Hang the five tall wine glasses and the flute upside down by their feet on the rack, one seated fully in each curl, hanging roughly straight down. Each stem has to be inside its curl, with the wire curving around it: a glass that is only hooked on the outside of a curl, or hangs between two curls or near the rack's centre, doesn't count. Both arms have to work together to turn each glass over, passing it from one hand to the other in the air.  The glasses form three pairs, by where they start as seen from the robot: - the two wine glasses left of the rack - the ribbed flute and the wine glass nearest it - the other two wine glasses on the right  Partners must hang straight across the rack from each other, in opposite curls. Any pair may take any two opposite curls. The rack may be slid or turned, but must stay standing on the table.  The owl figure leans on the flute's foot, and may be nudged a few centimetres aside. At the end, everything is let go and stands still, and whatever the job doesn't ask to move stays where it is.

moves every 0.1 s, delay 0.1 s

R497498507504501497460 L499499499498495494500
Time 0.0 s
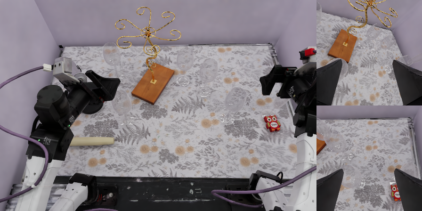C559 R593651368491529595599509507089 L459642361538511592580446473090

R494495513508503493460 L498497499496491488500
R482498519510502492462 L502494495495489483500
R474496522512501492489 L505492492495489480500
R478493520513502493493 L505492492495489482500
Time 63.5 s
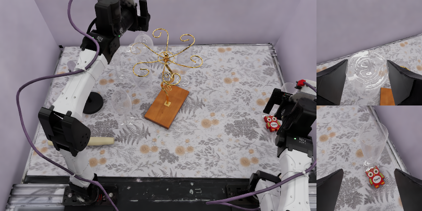C559 R612683362534534588593500464089 L485633425538516591592494462068

R502504499 L514504506503501502490
L512503505503501502490
L512502505503501502490
L512501504503501502490
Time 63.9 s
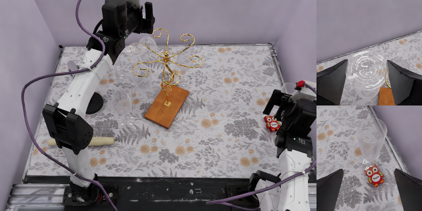C559 R613685362534535587593499464089 L488636426539518590592494461068

L513500504504501501490
L511498504504501501490
L508495503504501501490
L506494503505501501490
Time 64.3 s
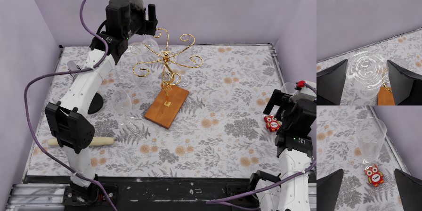C559 R613685362535535587593500463089 L490638426540519590592494460068

L506493503505500501490
L506493503505500501490
L506493503505500501490
L505493503504500501490
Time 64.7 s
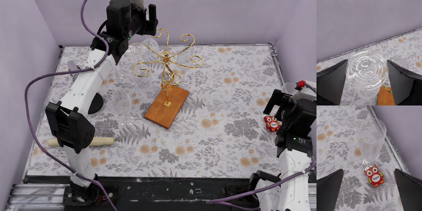C559 R613685362535535587593500463089 L491638426540519590592495460068

L503495503503500500490
L500496502
L499495501
L499495499
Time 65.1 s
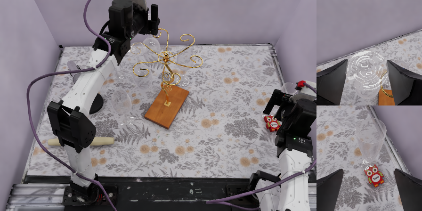C559 R613685362535535587593500463089 L492638427540517590592497460068

L499497499
L499497499
L499497499
L499498499
hold
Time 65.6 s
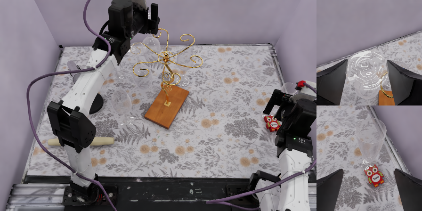C559 R613685362535535587593500463089 L492637427540516590592497460068

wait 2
L501496494502501499490
L502491488504502497490
L501493483504502498490
L499495476502502498490
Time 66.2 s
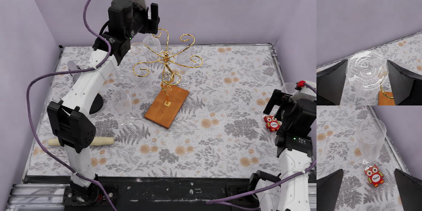C559 R613685362535535587593500463089 L492638427540515590592497460068

L500490472503503498490
L500488471503503498490
L501490472502503498490
L502495473501503499490
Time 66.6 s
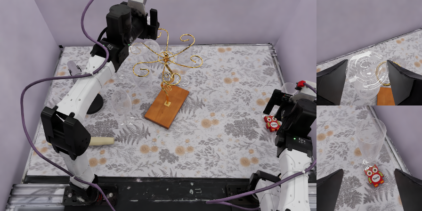C559 R613685362535535587593500463089 L491636420542514590591497458068

L504502474499503500490
L506507475497504501490
L508506478497504502490
L509505479497504502490
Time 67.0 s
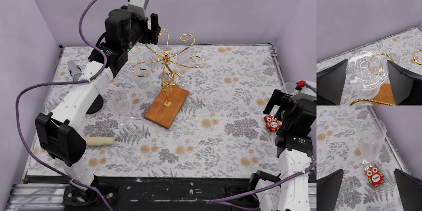C559 R613685362535535587593500463089 L493636415544514589590497456068

L510508484496504503490
L509511487496503503490
L508513490495503504490
L506512493496502503490
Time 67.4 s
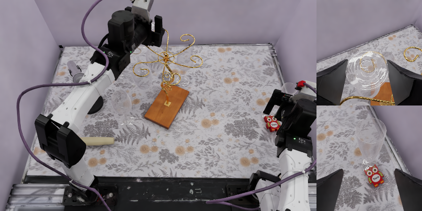C559 R613685362535535587593500463089 L497636412547515587588497453068

L507508493497502503490
L509502494498502502490
L507502495499502502490
L505502496
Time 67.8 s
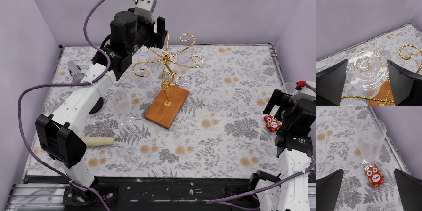C559 R613685362535535587593500463089 L499635411549515586587497451068

L501507499498501503490
L500508499498500503490
L500508499498500502490
L500508499497500502490
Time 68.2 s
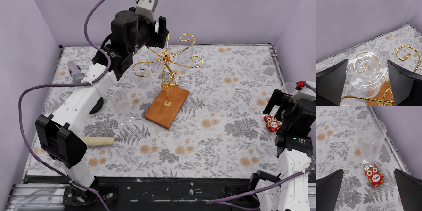C559 R613685362535535587593500463089 L500635410549515586587498451068

L501507499497500502490
L501507499498500502490
L501505500
L501503501
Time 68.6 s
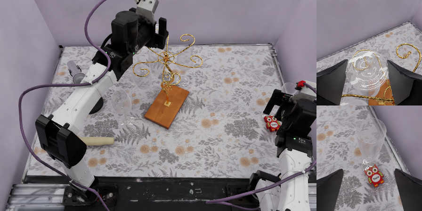C559 R613685362535535587593500463089 L500636410549517586587498451068

L500503501
L500503501
L500502501
hold
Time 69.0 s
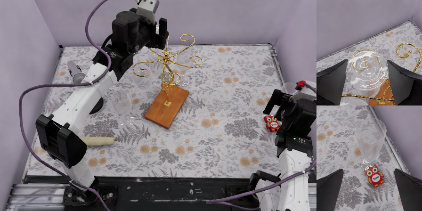C559 R613685362535535587593500463089 L500637410549517586587499451068

hold
R505495512504499498489 L506507500497501503490
R510490523508498497489 L513513499494502507490
R514494530507499497491 L518510502495502506490
R515502533505499498500 L520504504498503505490
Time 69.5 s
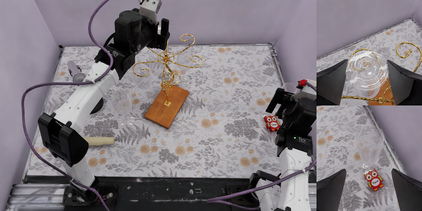C559 R615683365536531588593500463079 L502638411549521585587500450068

R512507532502499498500 L514501507499502503490
R510506531502499498500 L509497511
R508503526502499498500 L501495516501499501490
R506502524502499499500 L495496520501497500490
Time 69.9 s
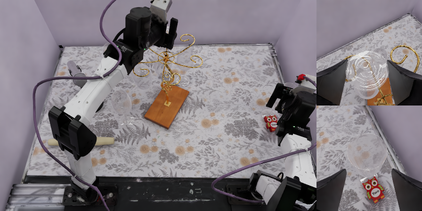C559 R619691374535535587593500463079 L508640414550524583585502448068

R503498516501499499500 L493496520501497499490
R501493511 L494496518500497499490
R500488508503499498500 L493494517501498498490
R500486507503498498500 L493491515502498497490
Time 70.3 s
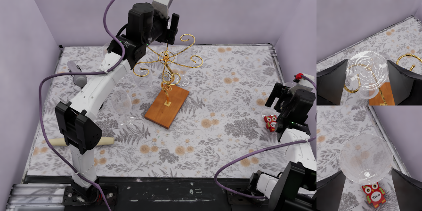C559 R620694375535537586593501463079 L508640419548523584586503450068

R500486507503498498500 L491491512502498496490
R500487507503499498500 L491490510502498495490
R499487507503499498460 L488486506503498495490
R499487507503499498460 L486481503504498494490
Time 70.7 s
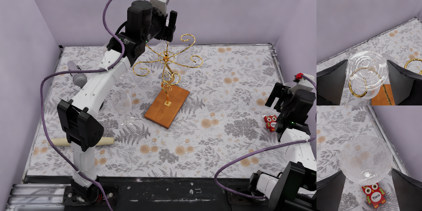C559 R620694376535537586593501463068 L506640422546523585588503452068

R500487507503499498467 L486480502504498493490
R500490506502499499489 L485480501504498493490
R500492504502499499489 L485481498504499493490
R501495503501500499489 L483481497504498493490
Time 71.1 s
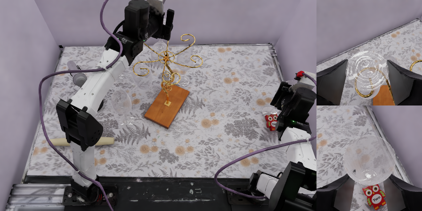C559 R620691377535535587593501463046 L504640423546523586588502453068

R502497507 L481481494505498494490
R503496513 L481478492505498494490
R502499517 L487477487506500494490
R502502517498500500490 L494474482506501494490
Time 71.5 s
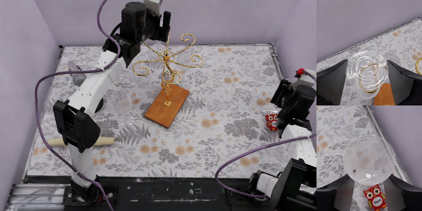C559 R620691380533535587593501464046 L501642423545523586589501454068

R501497511497501501490 L497474480506502493490
R502490507497501501490 L499475480506502493490
R502483502 L499478484506502493490
R501486498498502501490 L498480488506501494490
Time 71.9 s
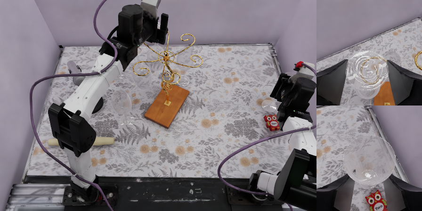C559 R620686385532534588594500465046 L499642420545522587589501454068

R500491496497502501490 L499482491506501494490
R500498494497502501490 L500481491506501494490
R500500494498502501490 L499483491505501494490
R501500494 L499484491504501495490
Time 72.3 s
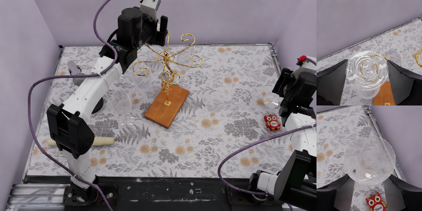C559 R620684386532535588594500466046 L499643420545521587589501454068

R501499495 L499487491503501495490
R501498495500502500490 L499490491502501496490
R502497496 L499492491501501496490
R502497496 L499495492500501497490
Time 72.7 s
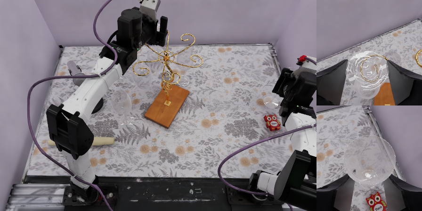C559 R620684386532535588594500466046 L499643420545520587589501454068

R502497496 L499496492500501497490
R502497496 L499496492500501497490
R502497496 L499496492500501497490
R502498496 L499496492500501497490
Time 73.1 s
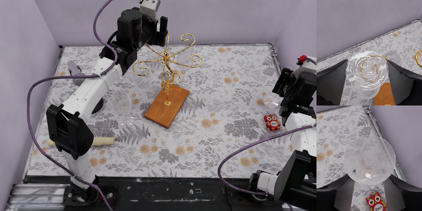C559 R620684386532535588594500466046 L499643420545519587589501454068

R502498496 L499496492499501497490
R501498497 L499496492
R501500497 L499496494
R501501498 L499496496
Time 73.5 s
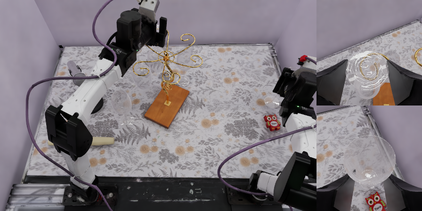C559 R621682385534534588593500464046 L499643419545519587589499454068

R500502499 L499495497
L500496498
L500497499
L500497499
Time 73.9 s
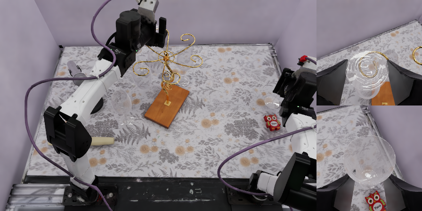C559 R621683385534535587593500464046 L499643418545519587589498454068

L500497500
L500497500
L500497500
L500498501
L500497501
L500498501
L500497501
L500498500
L500497500
L500498500
L500498501
L500498500
L500498501
L500498501
R490501495501498507490 L500498501501500500514
R479501490501497514490 L500498501501500500513
R468494482502495520490 L500501499500500501512
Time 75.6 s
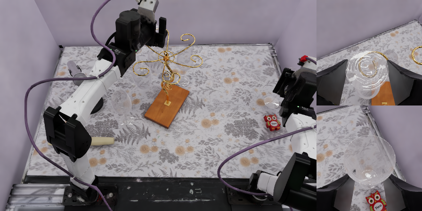C559 R620682384533535588593502464046 L499642417546519587589498454074

R461490477503494523490 L499506499498500502500
R465493479502494521490 L499509498497500502500
R464493479501494521490 L498505497496499502500
R463494479500494522490 L497501495494499502500
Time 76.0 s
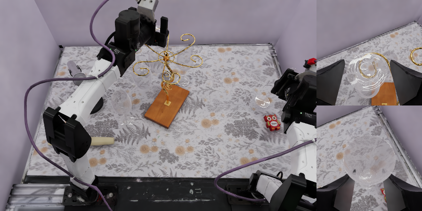C559 R611675378525532591592522467046 L499641417546518587589498454081

R463494478499493521490 L496498494493499502500
R458482475502493522490 L492490491493497497509
R454472472504492524490 L489490489491495493509
R451465470505492526490 L485490483488493487507
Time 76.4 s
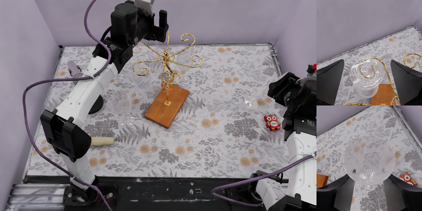C559 R602669371515532593588539472046 L498632415546516587589495454089

R450463469504492527490 L482485477488491481500
R454468473502493526490 L479487470488490479500
R458475476500493524490 L476492468488489479500
R466484481498495521490 L478505473487490483500
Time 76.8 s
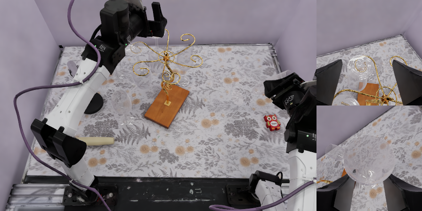C559 R589654362504523597579559483046 L493620405544509589588476459089

R469483482499496521490 L479519474485491484500
R470480484499497521490 L481529475483491485500
R474481486500498519490 L484535478483492487500
R476477488501499518490 L482529475484492486500
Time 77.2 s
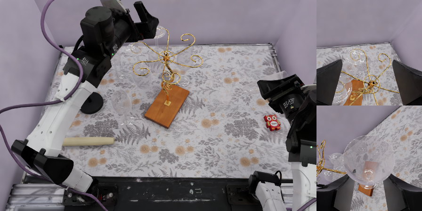C559 R579646357494520598568573490046 L487616394541508591584458466089

R479477489502501518490 L481526472485492485500
R482479492501502517490 L483529474485492487500
R481477493502503518490 L483530473485491486500
R480475494503504520490 L484531473485490485500
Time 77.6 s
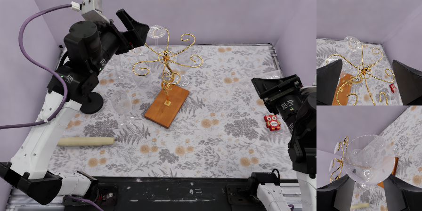C559 R571638353488514598556583495046 L481613382537504593577443472089

R484480497502504517490 L488535480485491487500
R483479498502504519490 L489534479485491486500
R482476501503504520490 L489533480486490484500
R484479502503504517490 L491537487486491488500
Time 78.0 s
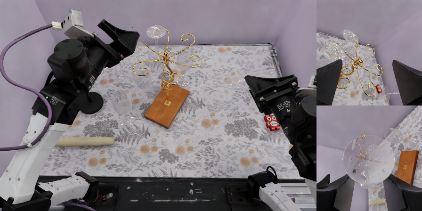C559 R563632350483510598543590499046 L476612372533502594568431477089

R476480504503502519490 L492536485486490486500
R474482508502503521490 L492533485487489485500
R477486509501503518490 L497536491487490488500
R471490510500502520490 L497536492487490488500
